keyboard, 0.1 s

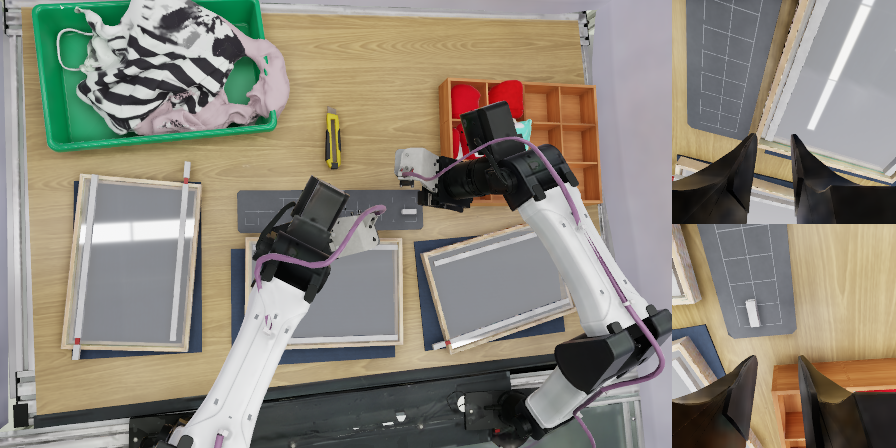R 318 786 116, -39 92 0, 6 3 100, 33. L 65 779 18, 24 96 14, 33 5 -94, 25. Camera 864, 18 98 7, 98 -18 0

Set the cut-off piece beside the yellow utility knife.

R> a4 f5 s7 q1 x1 L> a18 s3 q7 z2
